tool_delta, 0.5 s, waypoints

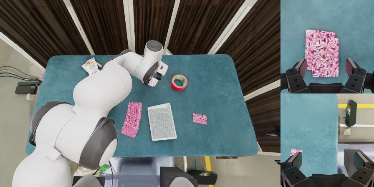R 506 542 -15, 1 100 -2, -2 -2 -100, 85. L 62 794 400, 0 100 2, -43 2 -90, 64. Camera 846, 0 94 35, 100 0 0

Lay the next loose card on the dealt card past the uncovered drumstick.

R500500500 L495498538501500496500
